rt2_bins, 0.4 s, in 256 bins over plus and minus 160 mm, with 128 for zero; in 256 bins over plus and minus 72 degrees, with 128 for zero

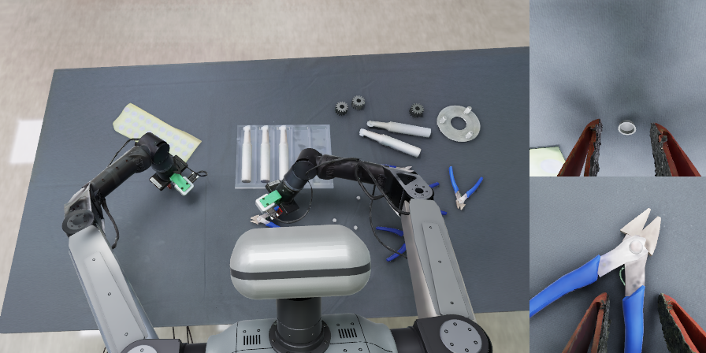R 408 15 17, -24 44 -87, 87 49 0, 31. L 523 313 17, 0 0 -100, -69 72 0, 31. Camera 28 43 1165, 39 -1 -92, -7 -100 -2

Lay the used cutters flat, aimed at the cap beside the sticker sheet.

0 128 112 156 128 128 128 156 113 100 153 127 128 130 157
